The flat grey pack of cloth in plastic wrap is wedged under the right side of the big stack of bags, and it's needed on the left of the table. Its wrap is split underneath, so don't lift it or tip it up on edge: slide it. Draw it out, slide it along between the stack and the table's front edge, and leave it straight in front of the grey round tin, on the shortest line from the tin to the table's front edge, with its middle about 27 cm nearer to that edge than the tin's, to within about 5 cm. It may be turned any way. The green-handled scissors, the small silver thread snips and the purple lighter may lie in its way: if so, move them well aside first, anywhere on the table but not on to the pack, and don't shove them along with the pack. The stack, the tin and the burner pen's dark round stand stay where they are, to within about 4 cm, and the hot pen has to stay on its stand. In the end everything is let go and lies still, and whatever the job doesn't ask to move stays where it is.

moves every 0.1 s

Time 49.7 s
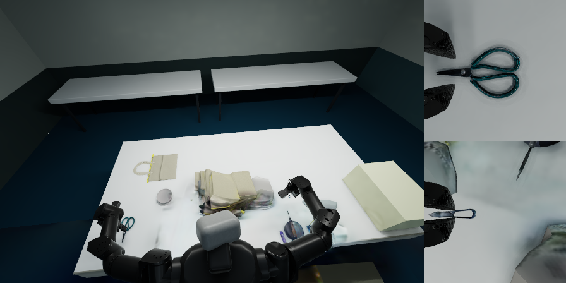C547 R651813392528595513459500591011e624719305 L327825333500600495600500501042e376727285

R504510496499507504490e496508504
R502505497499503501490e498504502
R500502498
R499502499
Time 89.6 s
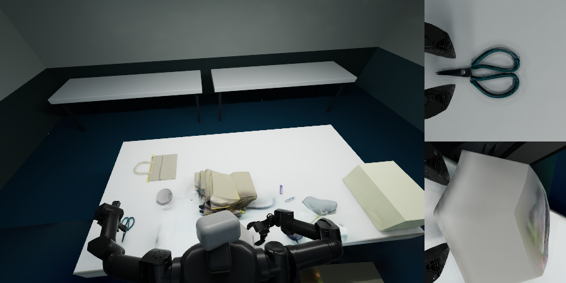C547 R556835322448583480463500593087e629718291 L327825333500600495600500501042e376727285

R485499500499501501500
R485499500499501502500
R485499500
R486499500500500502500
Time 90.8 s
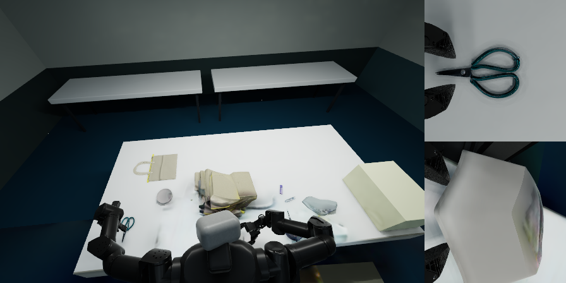C547 R539835321442579479466500594087e626724296 L327825333500600495600500501042e376727285

R485499500
R485499500500501502500
R486499500
R486499499499500501500
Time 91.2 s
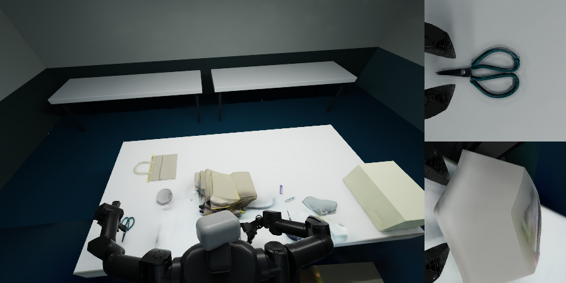C547 R532835320440577479467500594087e625726298 L327825333500600495600500501042e376727285

R485499499499500502500
R484498500
R486499501500501502500
R486499501
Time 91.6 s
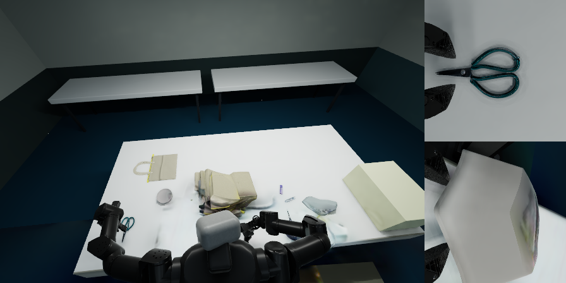C547 R526835320438576479468500595087e623729300 L327825333500600495600500501042e376727285

R486499501500501502500
R485498501
R486498501500501502500
R485498501
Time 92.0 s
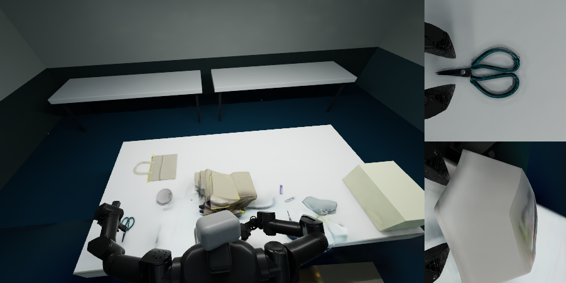C547 R521834319436574479469500595087e622731301 L327825333500600495600500501042e376727285

R485499501499501502500
R484499501
R487499502500501501500
R487499502500501501500
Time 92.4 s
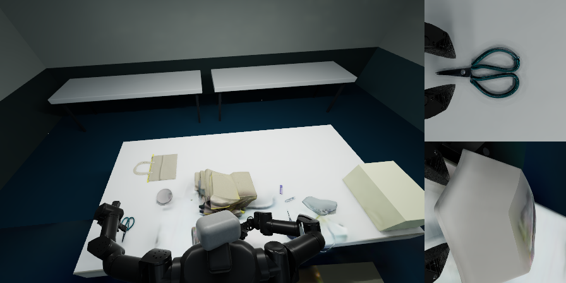C547 R516834319435573479470501596087e620734303 L327825333500600495600500501042e376727285

R485498502500501502500
R484498502
R486499502500501501500
R486499502500501502500
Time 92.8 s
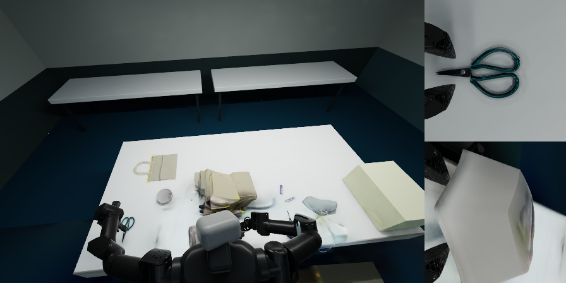C547 R510834319433572480472501596087e617736304 L327825333500600495600500501042e376727285

R485499502500501502500
R485499502500502502500
R486499502
R487499502
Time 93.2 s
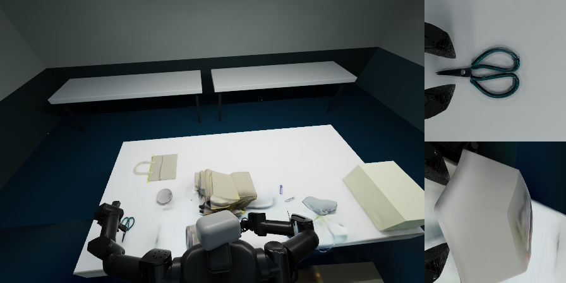C547 R503834318431570481474501596087e615739306 L327825333500600495600500501042e376727285

R486498503500501502500
R484498503
R486499502
R486499503500501501500
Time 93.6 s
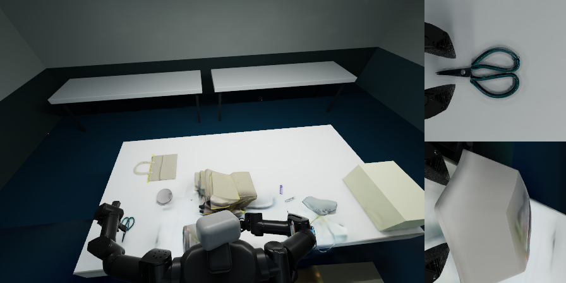C547 R497834318430569481474501597087e612742307 L327825333500600495600500501042e376727285

R486499503500502502500
R485499503
R487499503500501501500
R486499503501501502500
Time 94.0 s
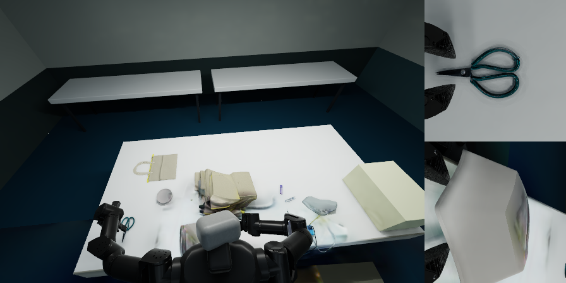C547 R491834318428567482476500597087e609745309 L327825333500600495600500501042e376727285

R486499503501502501500
R485499503500502501500
R485498503
R486499504500501502500
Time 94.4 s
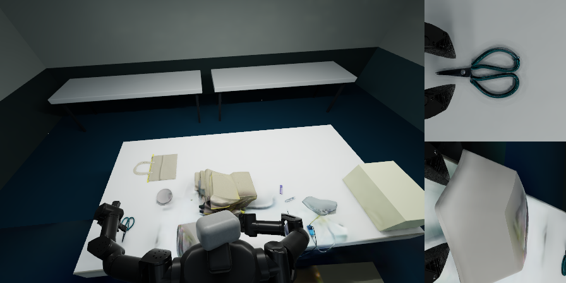C547 R485834318427566483478500598087e606747310 L327825333500600495600500501042e376727285

R486499504
R486499503500501501500
R486499504500501501500
R486499504500502502500
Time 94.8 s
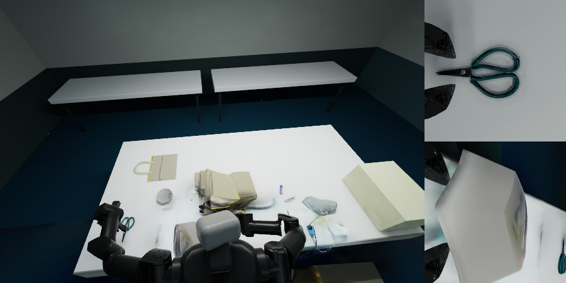C547 R480834318426565484479501598087e602750311 L327825333500600495600500501042e376727285

R485499504
R485499503
R486499504500501501500
R486499505500502502500
